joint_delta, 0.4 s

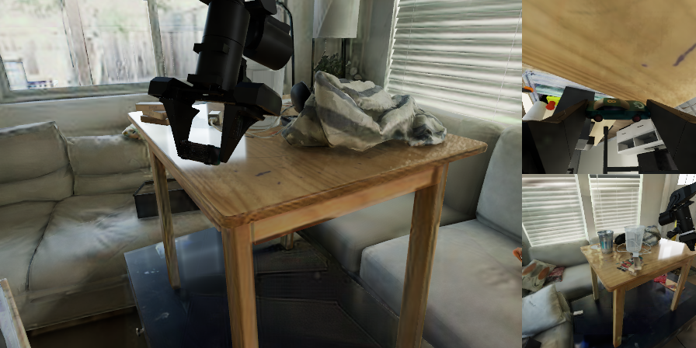R joints -6 131 105 -87 10 -22, 338 -68 37, -41 -13 -90, 30 -95 0, 66. Camera 108 -440 182, 62 68 -39, 74 -68 -1

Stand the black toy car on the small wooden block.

R522483487534490510460
